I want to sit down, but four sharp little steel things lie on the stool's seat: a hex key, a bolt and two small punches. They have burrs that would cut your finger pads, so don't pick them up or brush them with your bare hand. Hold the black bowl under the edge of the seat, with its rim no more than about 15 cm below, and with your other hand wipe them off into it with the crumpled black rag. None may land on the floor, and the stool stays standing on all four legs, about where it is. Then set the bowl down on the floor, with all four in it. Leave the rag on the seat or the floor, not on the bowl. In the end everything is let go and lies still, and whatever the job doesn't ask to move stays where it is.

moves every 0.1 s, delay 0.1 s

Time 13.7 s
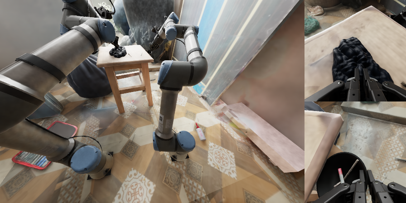C546 R497565483446580527569523569008 L439544431523571567595500468009

L514499464500504500491
L509499475
L504500489
L502500495
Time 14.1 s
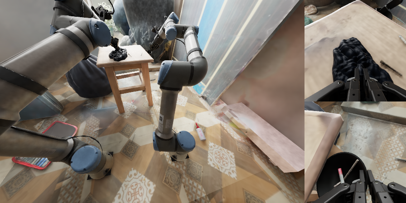C546 R497565483446580527569523569008 L444544419526571566593500464009

hold
hold
hold
hold
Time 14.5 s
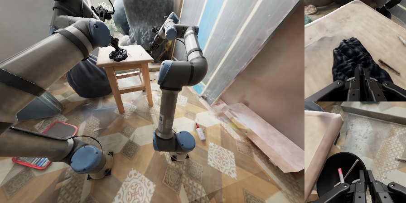C546 R497565483446580527569523569008 L444544418526571566593500464009

hold
hold
hold
hold
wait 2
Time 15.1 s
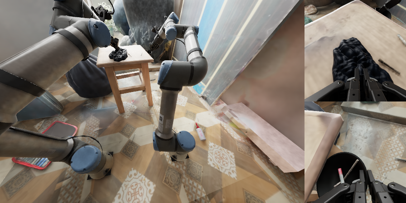C546 R497565483446580527569523569008 L444544418526571566593500464009

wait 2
R502500495 L504500501
R504500490 L508500503
R509500478 L518500508
R512498471 L525499512500499500491
R514498464 L531499513
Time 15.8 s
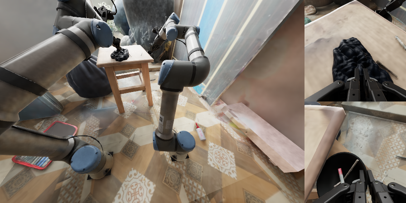C546 R499566478446580527569523569008 L448544420525571566593500464009

R514498464 L531500513
R514498464 L532500513500499500491
R514498464 L532500514
R514498464 L532500513500498500491
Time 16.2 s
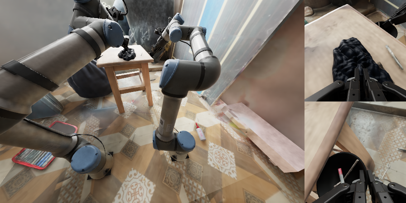C546 R504566465446580527569523569008 L459544424525571566594500465009

R514498463 L531501513
R514499464 L531500513
R514499464 L530500513500499500491
R511499473 L524500510
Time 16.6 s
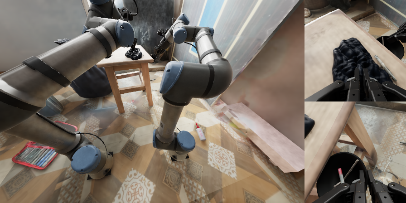C546 R509566452446580527569523569008 L470544429524571567594500467009

R508498480 L517500507
R503499491 L508500504
R502499495 L503501502
hold
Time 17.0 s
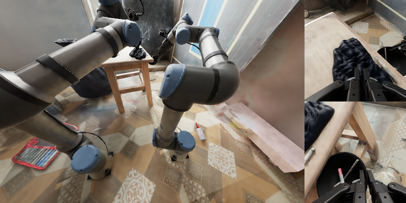C546 R511566445446580527569523569008 L476544431523571567594500467009

hold
hold
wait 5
R501501496 L504500502500498500491
R501501492 L509500504
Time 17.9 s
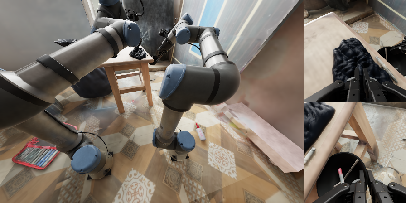C546 R511565445446580527569523569008 L476544431523571567595500467009

R501500493 L514499506500496500491
R500499497 L516499506500496500491
L517499506500495500491
L517500506500496500491
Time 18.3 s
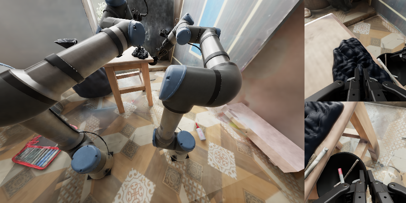C546 R511566443446580527569523569008 L481544433520571568596500472009

L516500505500497500491
L514500505500497500491
L503499503
L492499502
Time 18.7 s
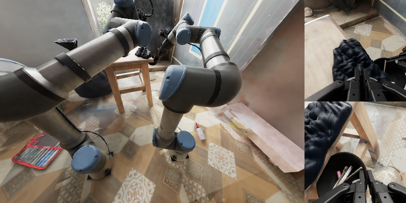C546 R511565443446580527569523569008 L486544435517571569597500476009

L475499501
L465499501
L467499500
L477499500
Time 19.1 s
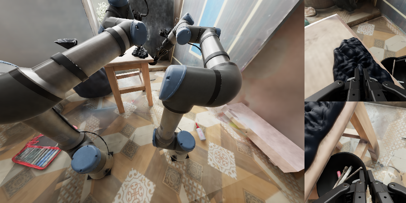C546 R511565443446580527569523569008 L477544436516571569597500477009

L489499500
L495499500
hold
hold
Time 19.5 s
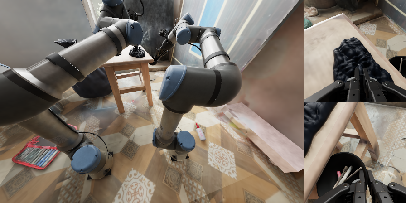C546 R511565443446580527569523569008 L473544436517571569597500477009

hold
hold
hold
hold
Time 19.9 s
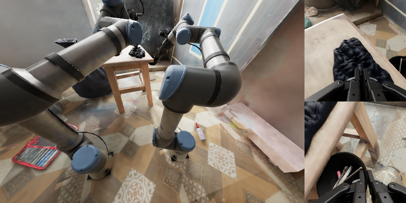C546 R511565443446580527569523569008 L473544436517571569597500477009

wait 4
R503500501503499497492
R506500503507499494492
R512501505514499489492
R516500506518500486492
